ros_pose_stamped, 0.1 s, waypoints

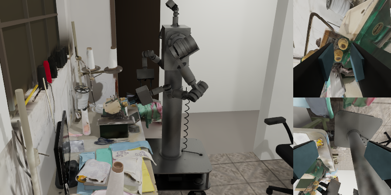R 221 -254 156, -5 34 -94, -99 -14 0, 81. L 335 177 178, 93 7 -36, -29 -48 -83, 27. Base. Camera 246 1915 841, -1 -94 -34, -100 1 0
right_pose: {position: {x: 0.2210, y: -0.2544, z: 0.1556}, orientation: {x: -0.743, y: 0.646, z: 0.133, w: 0.115}}
right_gripper: {position: 0.0813}
left_pose: {position: {x: 0.3353, y: 0.1772, z: 0.1783}, orientation: {x: -0.719, y: 0.403, z: -0.472, w: 0.312}}
left_gripper: {position: 0.0272}
base: {forward: 0.0000, left: 0.0000, turn_left: 0.000}

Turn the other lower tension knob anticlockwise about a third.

right_pose: {position: {x: 0.2209, y: -0.2545, z: 0.1552}, orientation: {x: -0.742, y: 0.647, z: 0.133, w: 0.116}}
right_gripper: {position: 0.0816}
left_pose: {position: {x: 0.3336, y: 0.1788, z: 0.1771}, orientation: {x: -0.681, y: 0.465, z: -0.444, w: 0.351}}
left_gripper: {position: 0.0271}
base: {forward: 0.0000, left: 0.0000, turn_left: 0.001}
